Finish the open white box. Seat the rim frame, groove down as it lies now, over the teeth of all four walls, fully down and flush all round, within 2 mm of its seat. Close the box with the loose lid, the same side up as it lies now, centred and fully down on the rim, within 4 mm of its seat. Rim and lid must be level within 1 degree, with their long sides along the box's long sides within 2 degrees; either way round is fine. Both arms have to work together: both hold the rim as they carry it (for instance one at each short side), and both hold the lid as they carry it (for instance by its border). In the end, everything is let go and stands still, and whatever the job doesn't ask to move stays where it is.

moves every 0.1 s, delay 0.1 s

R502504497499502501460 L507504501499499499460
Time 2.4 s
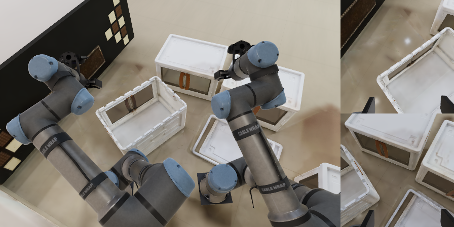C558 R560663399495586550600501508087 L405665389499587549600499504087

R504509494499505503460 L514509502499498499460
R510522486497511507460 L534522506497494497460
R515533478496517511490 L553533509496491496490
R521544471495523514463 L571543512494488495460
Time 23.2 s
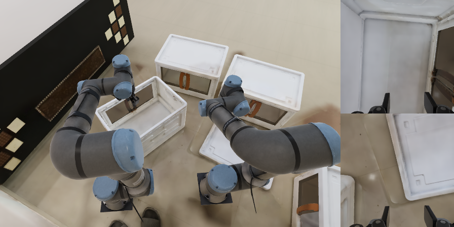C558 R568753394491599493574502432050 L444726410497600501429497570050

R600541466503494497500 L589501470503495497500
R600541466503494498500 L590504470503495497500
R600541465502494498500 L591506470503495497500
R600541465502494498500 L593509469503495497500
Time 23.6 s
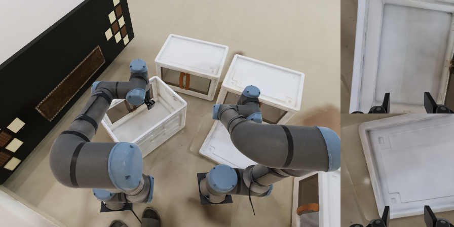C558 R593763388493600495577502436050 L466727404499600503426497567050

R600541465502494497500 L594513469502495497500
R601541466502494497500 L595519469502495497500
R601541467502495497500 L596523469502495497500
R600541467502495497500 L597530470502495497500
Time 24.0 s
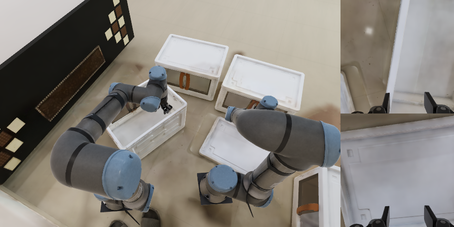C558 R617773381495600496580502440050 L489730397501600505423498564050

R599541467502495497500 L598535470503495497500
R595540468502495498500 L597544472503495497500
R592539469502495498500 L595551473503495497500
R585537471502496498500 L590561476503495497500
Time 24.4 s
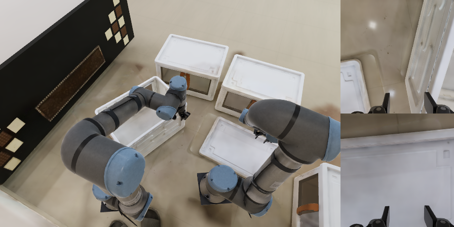C558 R641783374497600498583501444050 L512740392503600507421498561050

R579535473502496498500 L586568478502495497500
R570533476501497498500 L579577481502495497500
R564531478501497498500 L573583483502495497500
R555529481501497498500 L566589486502495497500
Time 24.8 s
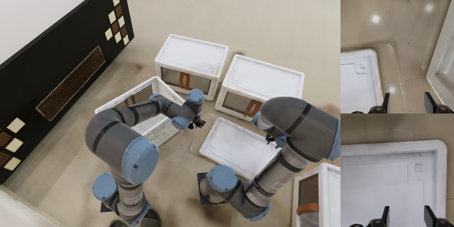C558 R659791369498600499584501446050 L533757388505599509418499557050

R549527483 L560593489502495497500
R541524486 L552595492502496497500
R534522488 L546596495502496498500
R527518491 L537587497502497498500
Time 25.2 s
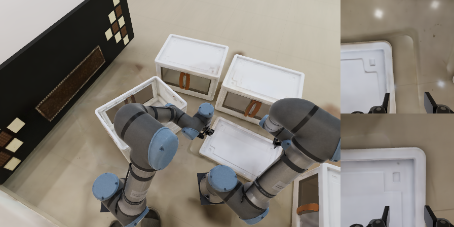C558 R670797366499600500585500448050 L547779386506599511416499554050

R521515493 L530578498502497498500
R515511495 L521560499501498498500
R511508496501499499500 L515544499
R507505498 L510528500
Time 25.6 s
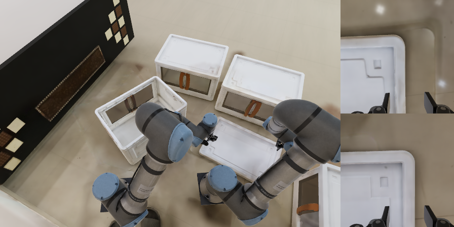C558 R675801364500600500585500448050 L553797386507599512415500552050

R504503499 L506516500
R503501500 L504508500
L502503500
hold
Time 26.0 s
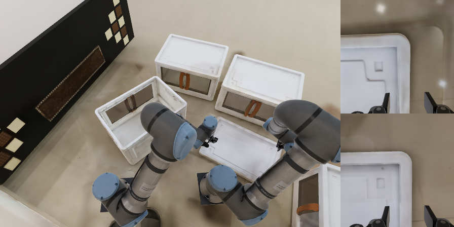C558 R676802364500600500586500449050 L555801386508599512415500552050

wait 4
R499503499 L501504500
R499506499 L501507500
R499517499 L501518500
R499526499 L501528501
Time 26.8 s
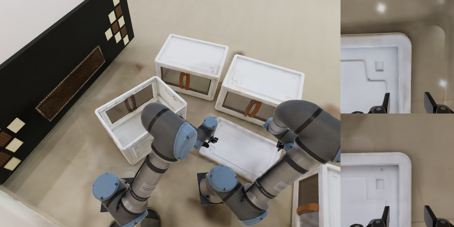C558 R676802364501600501586500449050 L555802386508599512415500552050

R499533499 L500534501
R500536499 L500537501
R500534499 L500534500
R500530499 L500531500
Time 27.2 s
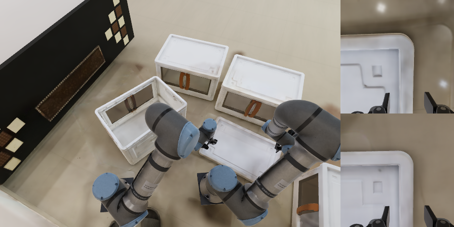C558 R676810364500600501586500449050 L555810386508599512415500552050

R500523499 L500524500
R500517500 L500518500
R500511500 L500511500
R500507500 L500507500
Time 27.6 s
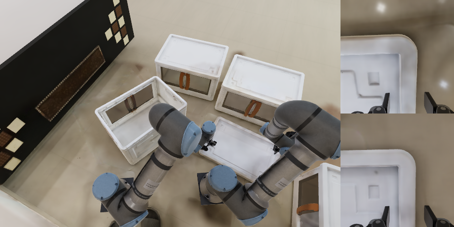C558 R676815364500600501586500449050 L555815386508599512415500552050

R500504500499500500460 L500503500500499500460
R500502500499500500460 L499502500500499500460
R500501500499500500460 L499501500500499500460
hold
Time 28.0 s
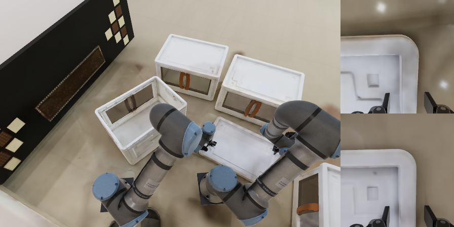C558 R676817363500600500586500449036 L555816386508599512414501552040

R499500500500500500464 L499500500500500501460
R499499500500500500470 L499500500500500501470
R499499500500500500470 L499500500500500501470
R499499500500500500470 L499500500500500501470
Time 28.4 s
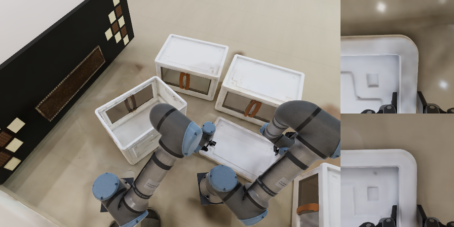C558 R676817364500600500586500449030 L555816386508599513414500551030

hold
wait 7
R500494500 L500496500
R500490500 L500491500
R500477500 L500478500
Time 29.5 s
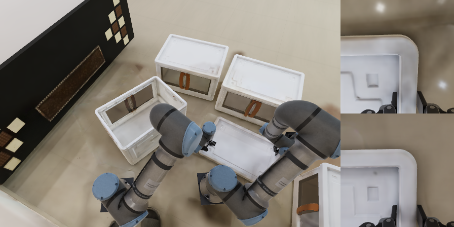C558 R676816363500600500586500448030 L555816386507599512414500551030

R501465501 L501464500
R498447503 L497444501
R494432504 L494429502
R491417510500499500490 L490415503501499499490
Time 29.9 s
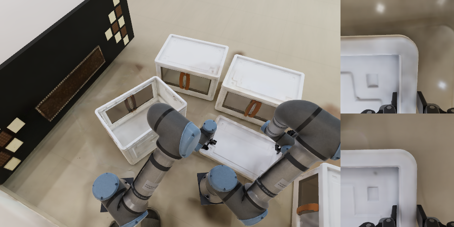C558 R676806364500600500586500449030 L555807386507599512414500551030

R489407514500498500490 L487405505501498499490
R486402521500497500490 L483400507501497499490
R483400526500496500490 L480398509500496499490
R478402532500495500490 L474399511500495499490
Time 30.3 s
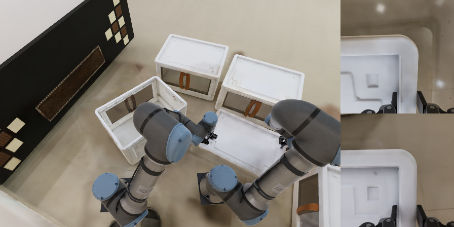C558 R673784367500600500587500450030 L551785387507599513413499550030

R473404537500494500490 L469401513500494499490
R466408542500493500490 L462406514500494499490
R460412546500493500490 L456410514500493500490
R453418551500492500490 L449416514500492500490
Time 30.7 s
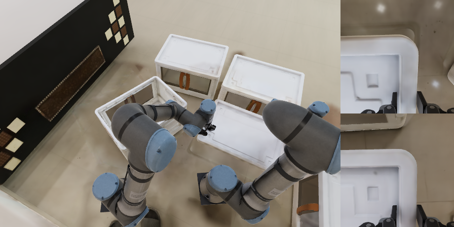C558 R664759378500600500590500456030 L542759391506599513410500544030

R448423554500491500490 L444421513500491500490
R442429556500490500490 L438428512500490499490
R437434558500490500490 L434433511501490499490
R432441559500489500490 L430439509501489499490
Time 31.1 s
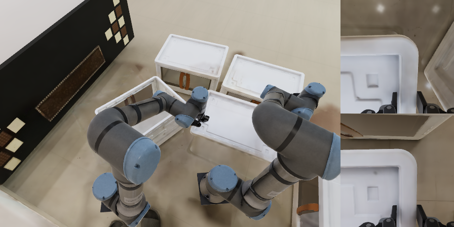C558 R652743389500600499592500462030 L529743393505599513408499538030

R429446561500488500490 L428444508501489499490
R426452562501488500490 L426451505500488499490
R423456562501487500490 L425456504500487499490
R420461563501486500490 L424461501500486499490
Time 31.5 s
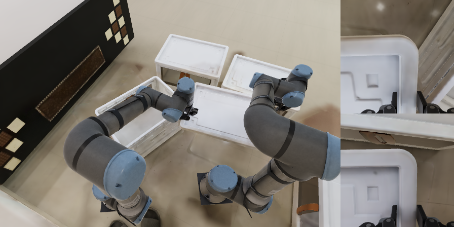C558 R634731402500600499596500471030 L511731394504599514404500529030

R419465563500486500490 L424465499500486500490
R416470562500485500490 L424470497500485500490
R415473562500485500490 L425474495500485500490
R413477561500484500490 L426478493500485500490
